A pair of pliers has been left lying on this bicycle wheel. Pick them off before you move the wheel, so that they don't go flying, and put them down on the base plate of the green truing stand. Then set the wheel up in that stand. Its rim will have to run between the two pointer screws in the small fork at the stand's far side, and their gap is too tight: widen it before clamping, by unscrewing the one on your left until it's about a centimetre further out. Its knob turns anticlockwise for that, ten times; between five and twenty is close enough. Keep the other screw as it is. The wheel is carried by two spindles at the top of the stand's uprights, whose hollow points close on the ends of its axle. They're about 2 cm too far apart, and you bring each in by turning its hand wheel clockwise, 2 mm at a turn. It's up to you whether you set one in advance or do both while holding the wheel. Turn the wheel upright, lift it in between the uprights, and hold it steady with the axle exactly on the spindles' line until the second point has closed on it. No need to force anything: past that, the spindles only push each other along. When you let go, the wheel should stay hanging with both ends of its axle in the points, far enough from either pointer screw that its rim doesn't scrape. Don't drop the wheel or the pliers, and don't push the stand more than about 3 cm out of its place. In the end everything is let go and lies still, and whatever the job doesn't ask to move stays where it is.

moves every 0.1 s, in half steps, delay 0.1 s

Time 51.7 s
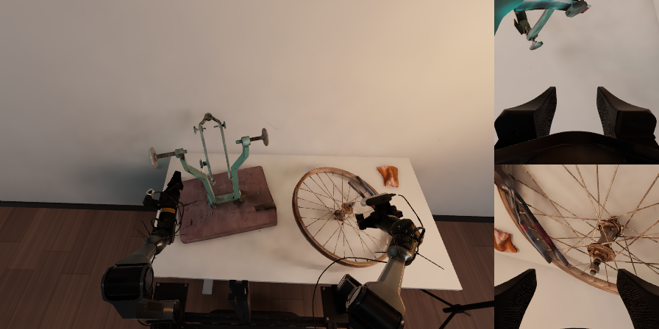C555 R606718345498580560404514478085 L427701378502499600455589501044

R557504550501476520500 L521466545512514471500
R561510546503478518500 L521466543512514471500
R563514544503480518500 L519464541510514471500
R559530542495482512500 L519464543510514469500
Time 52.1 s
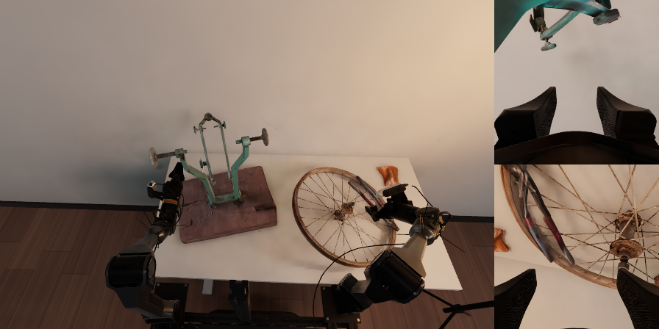C555 R618720355481579558406503465085 L431698386509494599473596508044

R553544539485484509500 L519464543510516469500
R548554535478486507500 L519466543508516471500
R544564529474486504500 L523466551508516471500
R538570528472488504500 L526464558508516473500
